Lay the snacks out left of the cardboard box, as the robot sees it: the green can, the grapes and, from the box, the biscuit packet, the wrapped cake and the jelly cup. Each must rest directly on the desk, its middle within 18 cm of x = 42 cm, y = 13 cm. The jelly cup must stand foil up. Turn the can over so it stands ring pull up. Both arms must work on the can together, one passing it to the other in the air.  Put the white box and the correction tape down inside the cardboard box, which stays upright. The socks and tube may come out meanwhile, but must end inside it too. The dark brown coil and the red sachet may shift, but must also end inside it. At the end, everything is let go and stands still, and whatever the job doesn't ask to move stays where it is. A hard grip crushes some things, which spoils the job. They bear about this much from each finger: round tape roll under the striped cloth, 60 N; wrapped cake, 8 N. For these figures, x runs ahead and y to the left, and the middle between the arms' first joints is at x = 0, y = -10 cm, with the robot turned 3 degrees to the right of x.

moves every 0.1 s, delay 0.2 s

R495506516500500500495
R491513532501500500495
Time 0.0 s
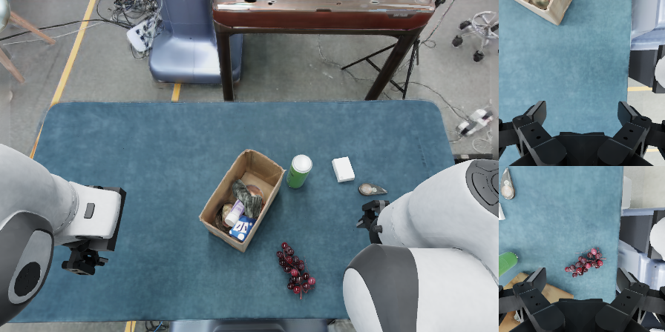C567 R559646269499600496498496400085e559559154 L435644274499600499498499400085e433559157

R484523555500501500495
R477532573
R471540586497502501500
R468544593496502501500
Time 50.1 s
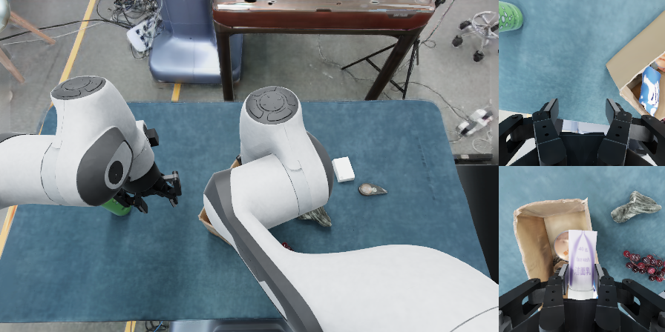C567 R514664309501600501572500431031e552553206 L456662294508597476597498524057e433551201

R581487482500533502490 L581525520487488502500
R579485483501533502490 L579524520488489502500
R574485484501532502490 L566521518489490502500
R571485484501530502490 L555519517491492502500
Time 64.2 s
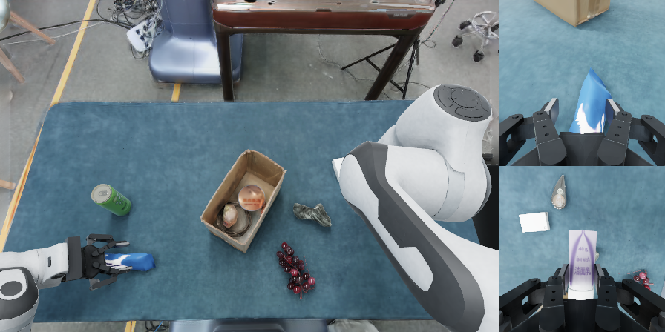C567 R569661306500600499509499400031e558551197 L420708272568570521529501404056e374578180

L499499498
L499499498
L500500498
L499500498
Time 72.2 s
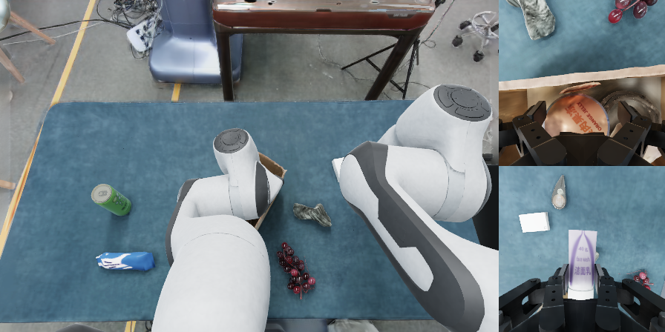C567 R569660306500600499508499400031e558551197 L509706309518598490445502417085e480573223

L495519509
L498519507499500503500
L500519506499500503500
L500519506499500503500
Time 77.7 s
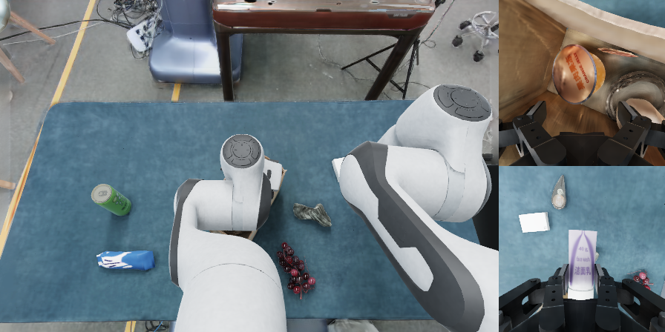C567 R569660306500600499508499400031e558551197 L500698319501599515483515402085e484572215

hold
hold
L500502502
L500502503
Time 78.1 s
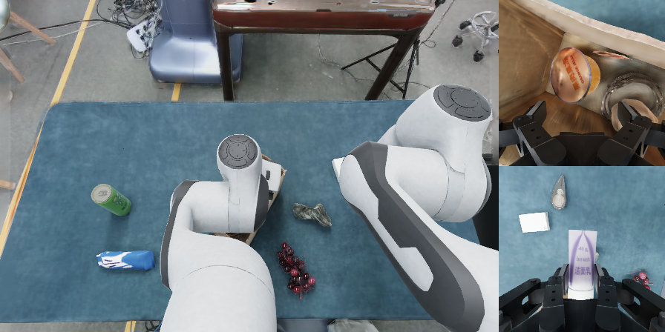C567 R569660306500600499508499400031e558551197 L500697318503599514484514402085e482570214

L500502503
L500502503
L500502503
L500502503
L500502503
L500502503
L500495502
L501487502499501501500
L506486500496506502460
L511485497493511502460
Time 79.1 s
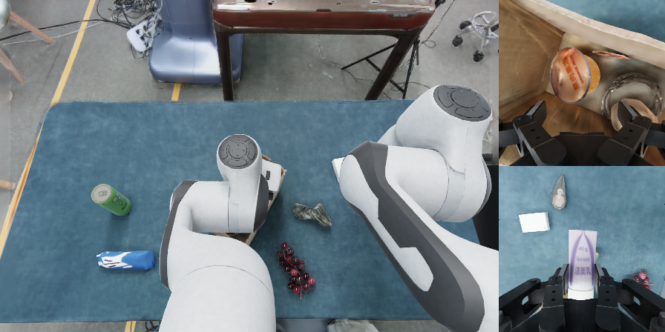C567 R569660306500600499508499400031e558551197 L500696318502599514483514402085e482570214

L516489493490515502460
L517493492489517502460
L514496493490516501460
L511498496492513501460
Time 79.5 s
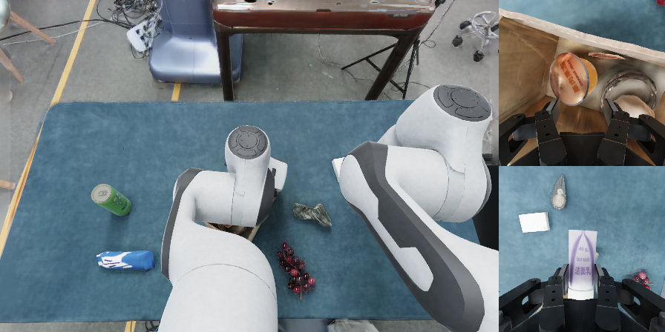C567 R569660306500600499508499400031e558551197 L503694317499600509473508404049e481570214

L506499498494509500467
L503499499496506500482
L501499500497504500500
L501499500498503500500
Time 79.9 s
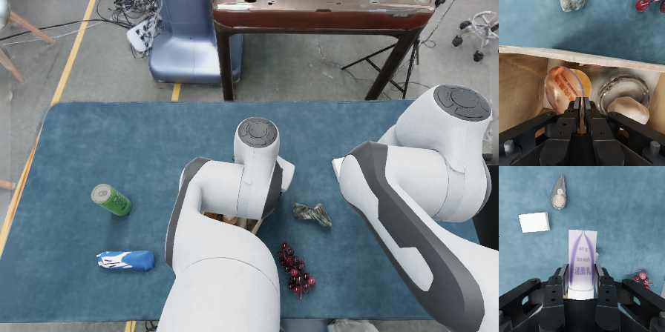C567 R569660306500600499508499400031e558551197 L506694315499600502463502407003e481570216

L501499500498503500500
L502499501498503500500
hold
hold
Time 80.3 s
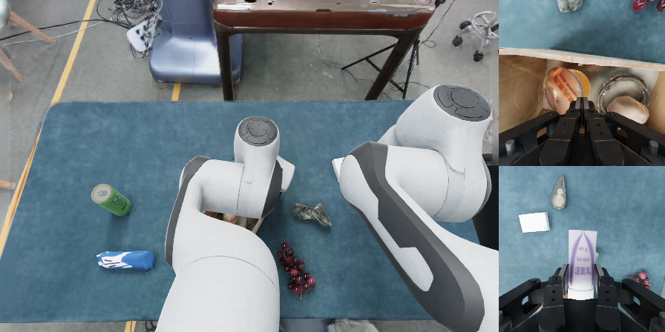C567 R569660306500600499508499400031e558551197 L506693315499600501462501408001e481570216

hold
L500502501
L500502500
hold
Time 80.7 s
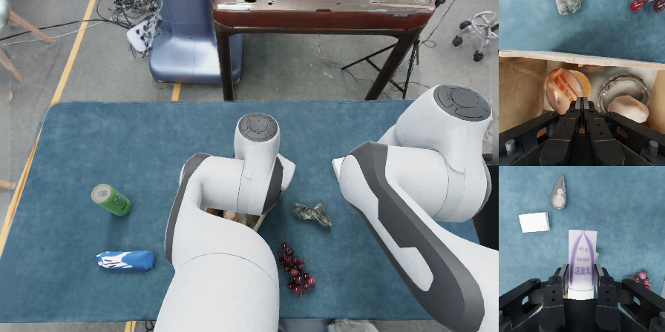C567 R569660306500600499508499400031e558551197 L506693316499600500460500408001e481570217

hold
hold
hold
hold
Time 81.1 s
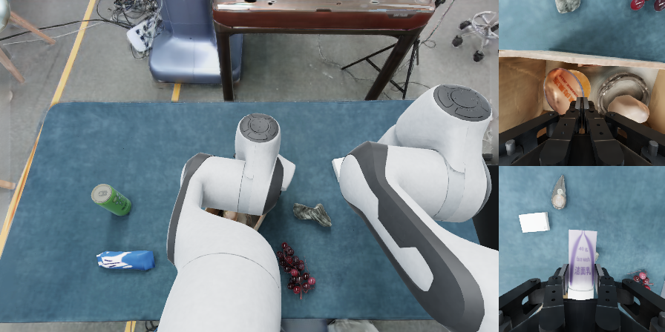C567 R569660306500600499508499400031e558551197 L506694316498600500460499408001e482571217

L500503499
L500506499
L500509498
L500511498
L499511496
L498510495
L497509494
L496508491
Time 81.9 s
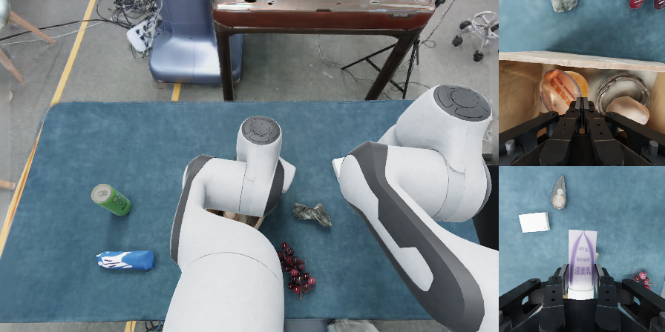C567 R569660306500600499508499400031e558551197 L506696315497600499459498409001e482572217

L495508490501498498499
L496508488501499497499
L497507487501499497499
L496509485501499497499
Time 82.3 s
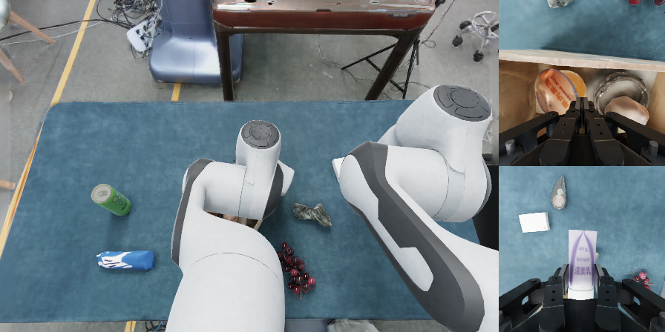C567 R569660306500600499508499400031e558551197 L505697314496600499459498409001e483572217

L495510482501499497499
L494512480501499497499
L494514479500499497499
L493515478500499497499
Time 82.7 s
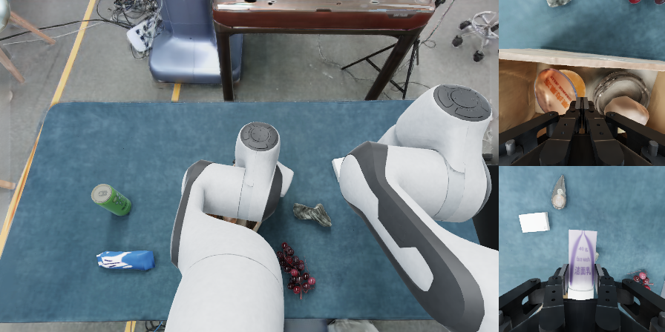C567 R569660306500600499508499400031e558551197 L504698313497600500459499409001e482571217

L494514481
L496512485
L498510489502499498499
L499507492502499498499
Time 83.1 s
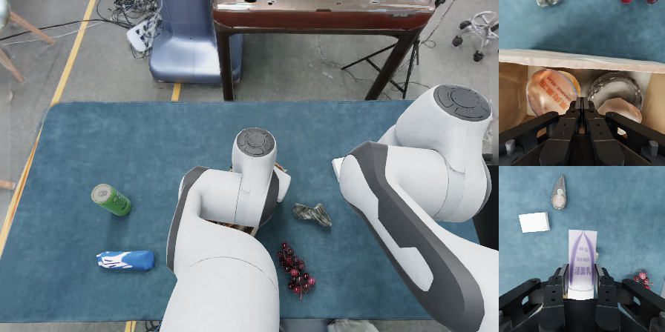C567 R569660306500600499508499400031e558551197 L503700310497600499460498409001e481571216

L501493494501499497499
L501480495501499497499
L507475497500502494499
L514472497499505490499
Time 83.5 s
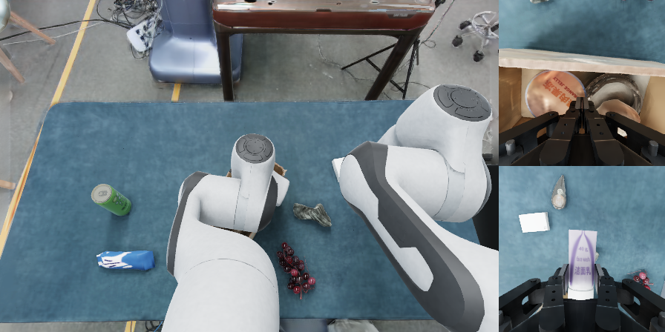C567 R569660306500600499508499400031e558551197 L502701309497600500460498409001e481570216

L521481497498510486540
L526491499496512483540
L526498501496512482540
L523501503496510484540
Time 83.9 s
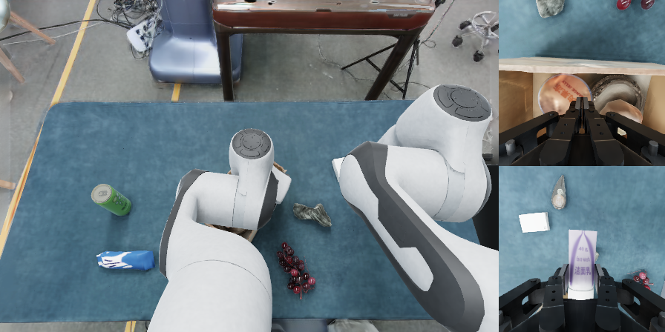C567 R569660306500600499508499400031e558551197 L507697310505600500452502412014e478569217

L516498502498507489540
L511495501498503493540
L509494499499501496533
L508494498499501496521
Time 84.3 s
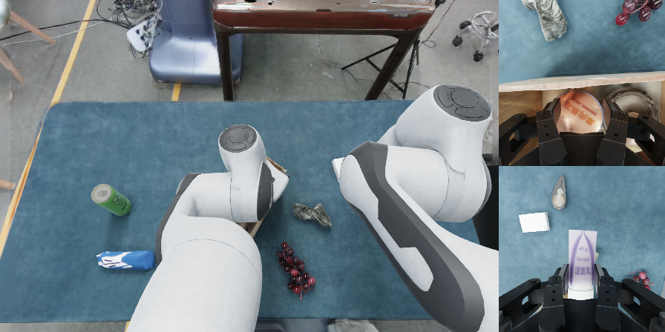C567 R569660306500600499508499400031e558551197 L510699311515599497446506416058e476569220

L507494498499500497508
L506494498499500497500
L504495498
L503495498
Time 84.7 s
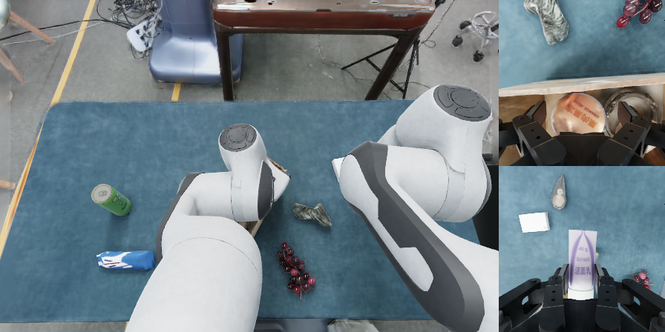C567 R569660306500600499508499400031e558551197 L512698311517599496445506417085e476569221

L501496498
L500497498
L500498498
L499499498
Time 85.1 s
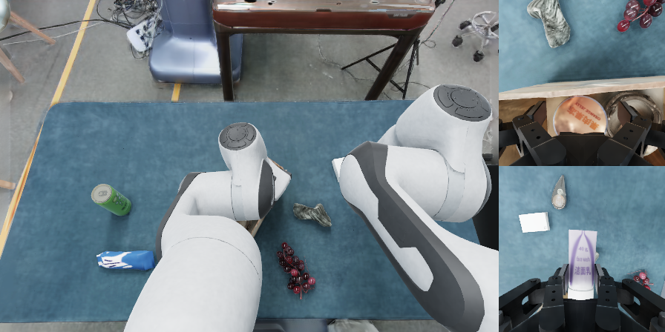C567 R569660306500600499508499400031e558551197 L513698311518598496445507417085e476569221

hold
L499501498
L499501498
L498501498
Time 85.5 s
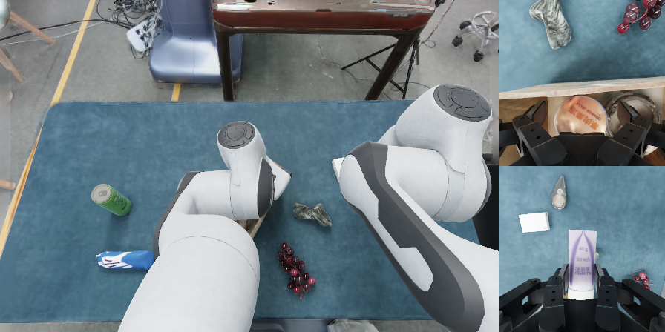C567 R569660306500600499508499400031e558551197 L513697311519598496445507417085e475568221

L498501499
L498501499
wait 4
L500506502501501499500
L500513503502501498500
L501520505503502498500
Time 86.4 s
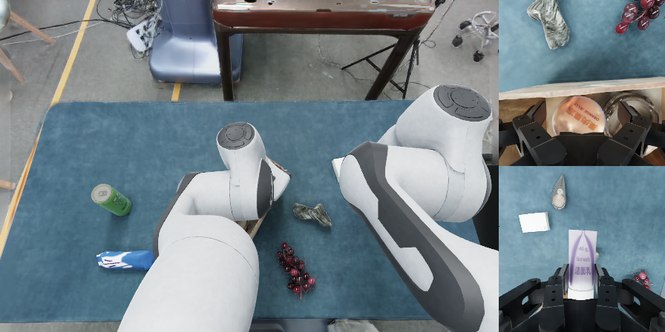C567 R569660306500600499508499400031e558551197 L513697311519598495445506417085e475568221

L501525506504502498500
L501527506503501500500
L502528507
L502529507
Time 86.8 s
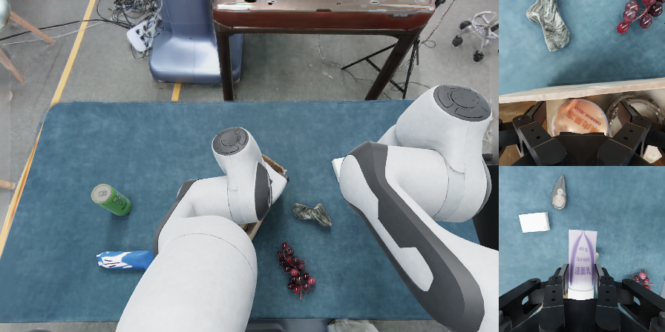C567 R569660306500600499508499400031e558551197 L513700310523597497444510418085e475569222

L504530508
L504529509
L505528510
L504522511
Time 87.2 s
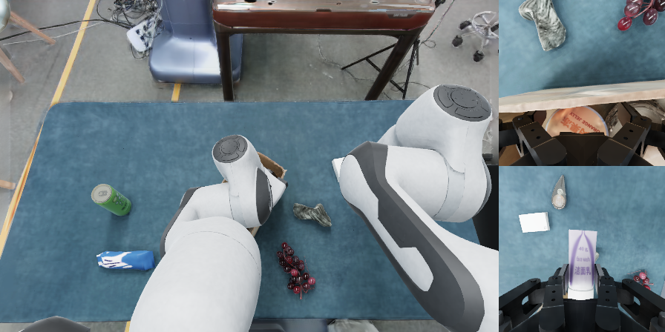C567 R569660306500600499508499400031e558551197 L513705309523597497444511418085e476570224

L504517513
L504514513
L504512513
L501512514502498501500
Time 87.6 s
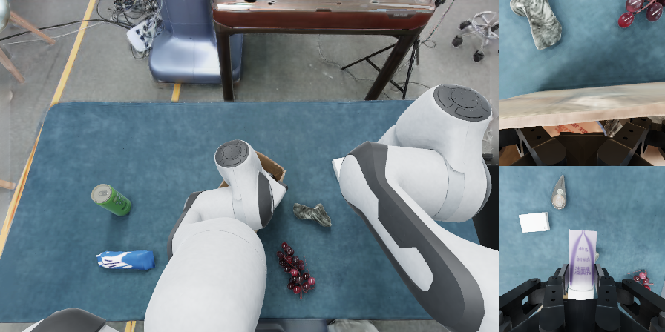C567 R569660306500600499508499400031e558551197 L514709309523597497444511418085e478572225

L498512516502496502500
L494512516502494502500
L492511515502493502500
L491510515502491502500
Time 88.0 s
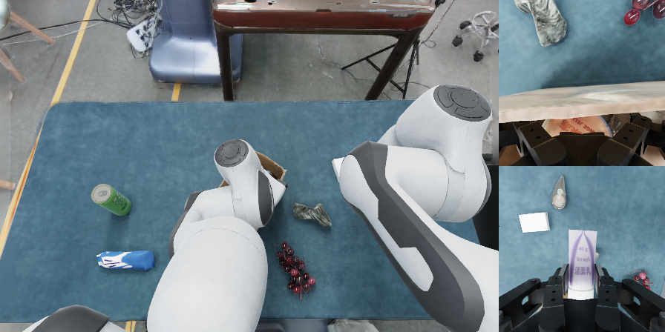C567 R569660306500600499508499400031e558551197 L513709311523597499445512417085e478573225

L491509514502491502500
L490508513501490503500
L490508512501490503500
L490508511501490503500
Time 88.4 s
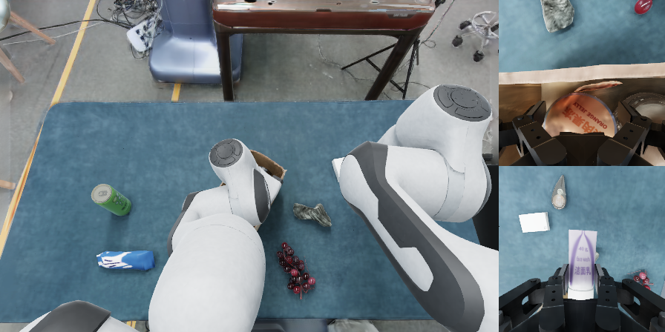C567 R569660306500600499508499400031e558551197 L511709314523597502450514414085e479573226

L490508510501491502500
L493509507501493502500
L494509505500495503500
L496509503500496503500
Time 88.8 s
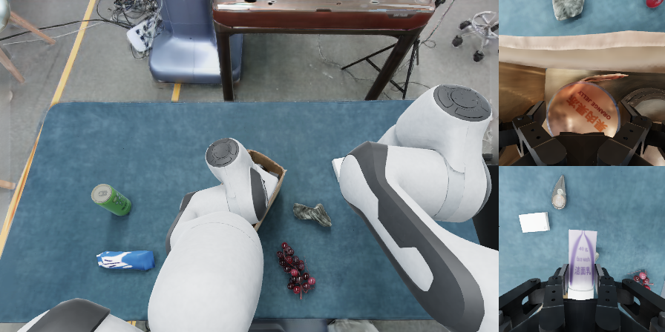C567 R569660306500600499508499400031e558551197 L509709316523597505456514411085e478574227

L497508502500497503500
L497508502500497503500
L497508502500497503500
L498507502500498502500
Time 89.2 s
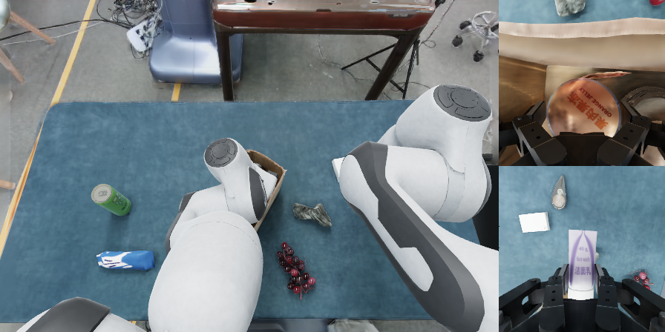C567 R569660306500600499508499400031e558551197 L508710317523597505457515411085e479574227

L499505502
L501502502
L502500503
L503499503
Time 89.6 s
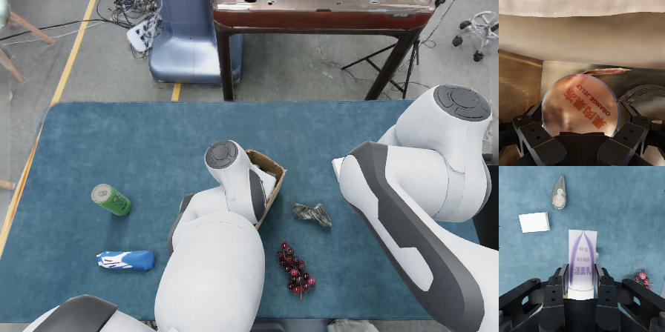C567 R569660306500600499508499400031e558551197 L507712316521598505459513410085e480575228

L502499502
hold
hold
hold
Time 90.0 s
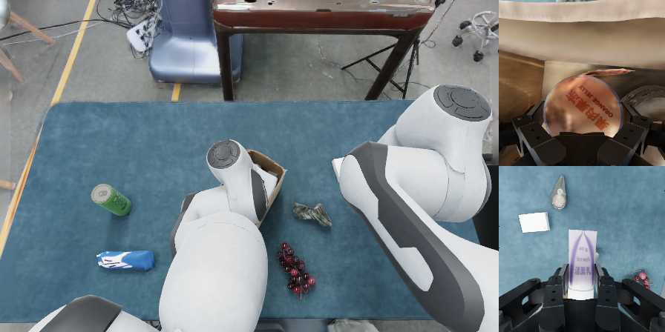C567 R569660306500600499508499400031e558551197 L507712317520598506459514410085e480575227

L500499500500500500460
L500499500500500500460
L500499500500500500460
L500500499500500500460
L500500499500500500460
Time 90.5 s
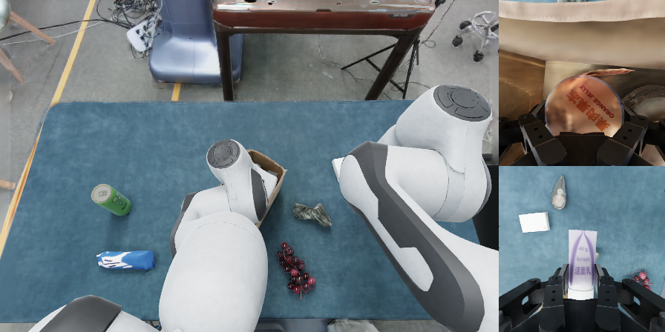C567 R569660306500600499508499400031e558551197 L507712317521598506459514410076e480575227

L501499499500500500460
hold
hold
hold
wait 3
